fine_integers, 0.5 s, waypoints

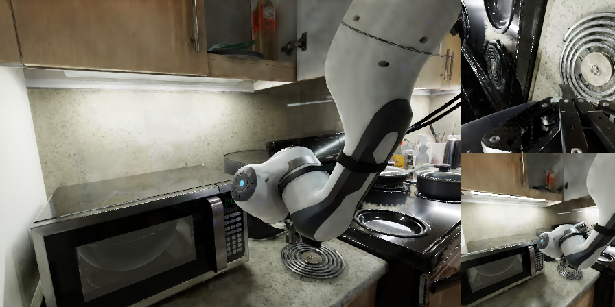R 535 -39 133, 16 -79 -59, -14 57 -81, 0. Camera 163 485 455, 80 -58 -15, -59 -81 -5
53525,-3949,13328,-3032,27130,-13861,26

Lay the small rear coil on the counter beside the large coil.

56814,-21439,15332,-6533,28091,-8604,0
